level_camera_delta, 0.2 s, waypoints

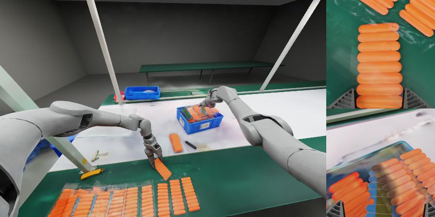R 400 509 773, 18 70 69, 97 0 -25, 99. L -48 715 340, 23 94 -25, -74 1 -68, 60. Base. Camera 733, -1 56 83, 100 2 0

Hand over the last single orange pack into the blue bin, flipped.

R500500500500500500501 L501497499500500500494 B500500500
